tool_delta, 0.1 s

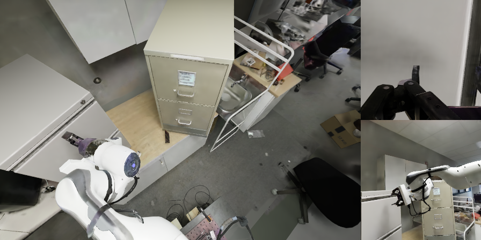R -435 575 242, -86 35 38, -32 -94 14, 64. Camera 1178, 0 86 51, 100 0 0

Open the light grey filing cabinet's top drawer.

R500502501499500500499
